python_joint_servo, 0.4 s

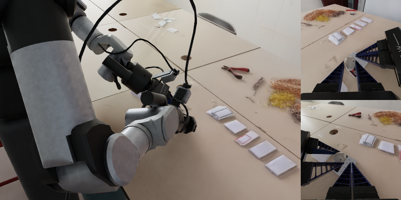R joints -8 -37 38 -100 -9 22 -67, 403 -123 18, 72 42 -56, 50 -87 -1, 5. L joints -45 29 -77 -86 -12 29 21, 404 -83 26, 57 -60 -56, -72 -69 1, 34. Camera -47 -659 623, 40 69 -60, 87 -50 0
right.servo_j([-0.132, -0.654, 0.655, -1.741, -0.155, 0.390, -1.169])
right.gripper.move(0.005)
left.servo_j([-0.788, 0.498, -1.350, -1.494, -0.218, 0.507, 0.373])
left.gripper.move(0.034)

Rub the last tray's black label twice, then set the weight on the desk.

right.servo_j([-0.127, -0.656, 0.661, -1.735, -0.157, 0.406, -1.170])
right.gripper.move(0.004)
left.servo_j([-0.746, 0.508, -1.358, -1.543, -0.248, 0.559, 0.376])
left.gripper.move(0.020)
